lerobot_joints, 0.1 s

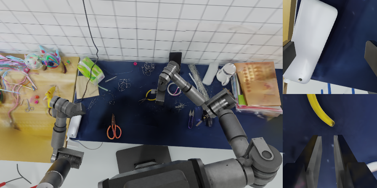R joints 150 -84 -132 -72 44 115 -27, 460 -171 51, 0 0 -100, 93 -37 0, 10. L joints -114 -90 118 -113 -16 133 -37, 439 336 102, 0 0 -100, -1 -100 0, 61. Camera 121 20 1287, 29 -7 -95, -22 -98 0
{"right_j1.pos": 150.4, "right_j2.pos": -83.5, "right_j3.pos": -132.5, "right_j4.pos": -72.0, "right_j5.pos": 44.0, "right_j6.pos": 115.1, "right_j7.pos": -26.6, "right_grip.pos": 12, "left_j1.pos": -114.2, "left_j2.pos": -89.8, "left_j3.pos": 118.2, "left_j4.pos": -112.8, "left_j5.pos": -16.0, "left_j6.pos": 133.3, "left_j7.pos": -36.9, "left_grip.pos": 76}

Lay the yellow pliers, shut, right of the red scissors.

{"right_j1.pos": 152.0, "right_j2.pos": -84.9, "right_j3.pos": -134.1, "right_j4.pos": -70.0, "right_j5.pos": 45.2, "right_j6.pos": 114.3, "right_j7.pos": -32.2, "right_grip.pos": 26, "left_j1.pos": -114.2, "left_j2.pos": -89.8, "left_j3.pos": 118.2, "left_j4.pos": -112.8, "left_j5.pos": -16.0, "left_j6.pos": 133.3, "left_j7.pos": -36.9, "left_grip.pos": 75}
